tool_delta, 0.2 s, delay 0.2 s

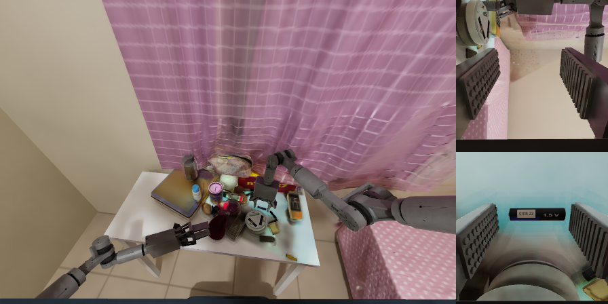R 164 808 473, 0 100 0, 94 0 -34, 56. L -81 668 301, 95 0 32, 0 -100 0, 49. Base. Camera 825, 0 68 73, 100 0 0

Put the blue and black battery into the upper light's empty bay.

R501501500500500500484 L500500500500500500499 B500500500
